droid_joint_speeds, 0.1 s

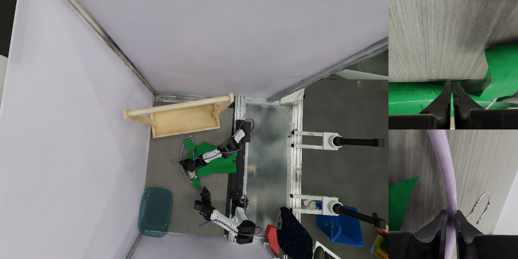R joints 38 129 80 10 9 -75, 485 -5 24, 69 35 -63, 62 15 77, 10. L joints -9 93 55 -48 13 -108, 273 188 50, 1 -23 -97, 99 13 -2, 0. Camera 388 -219 1258, 0 -6 -100, -100 -7 0

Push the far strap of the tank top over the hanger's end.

[0.00, 0.00, 0.00, 0.00, 0.00, 0.00, 1.00, 0.00, 0.04, -0.09, 0.12, 0.00, 0.00, 1.00]
